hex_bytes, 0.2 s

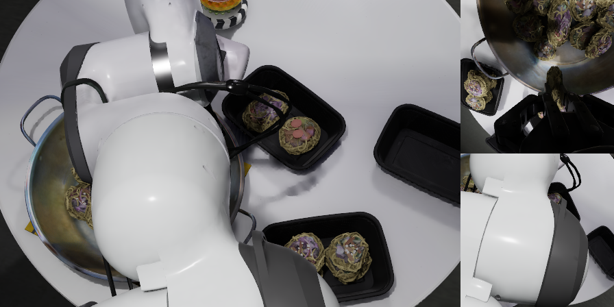R -37 963 537, 15 99 -8, -47 15 87, 20. Camera 1105, 0 88 47, 100 0 0

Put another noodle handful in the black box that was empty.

75B74272178985C7AAFFF
